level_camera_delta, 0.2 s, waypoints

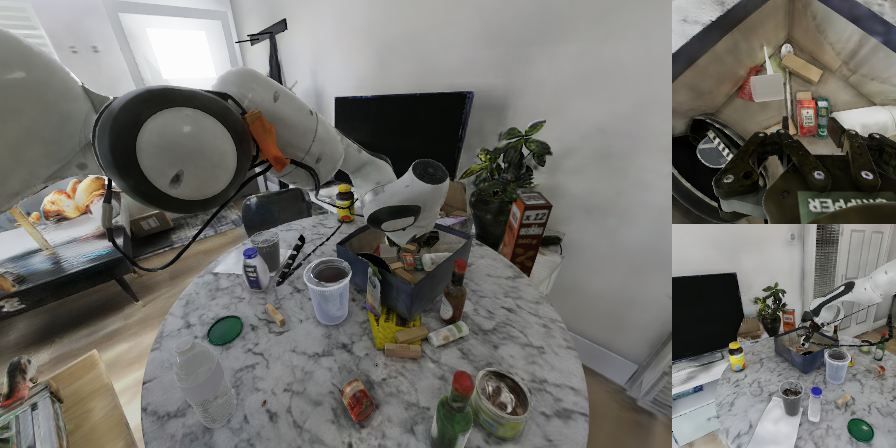R 190 444 637, 6 86 50, 99 2 -15, 54. Camera 524, -3 47 88, 100 7 0

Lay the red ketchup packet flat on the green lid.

R502504501500500500490
